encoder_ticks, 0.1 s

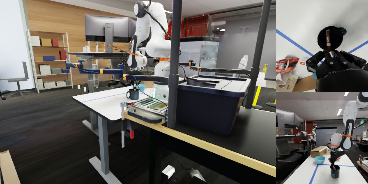R joints -14 19 -8 -149 -13 177 40, 422 -170 106, 9 -10 -99, 76 65 0, 18. Camera -572 866 430, 66 -71 -25, -73 -68 0
1886,2269,1952,348,1895,4060,2506,18

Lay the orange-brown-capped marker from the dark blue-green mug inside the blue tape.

1854,2250,1982,355,1912,4025,2483,0
